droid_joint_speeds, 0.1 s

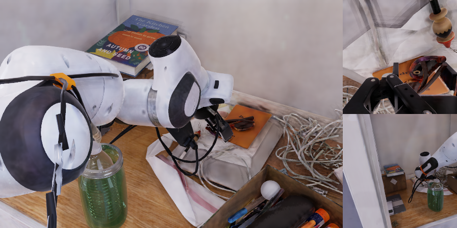R joints 15 76 -25 -51 13 152 38, 894 -1 46, 48 -19 -86, 52 85 10, 62. Camera 102 -284 666, 73 39 -57, 47 -88 0

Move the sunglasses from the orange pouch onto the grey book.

[-0.01, 0.01, 0.00, 0.04, 0.00, -0.03, 0.00, 0.30]
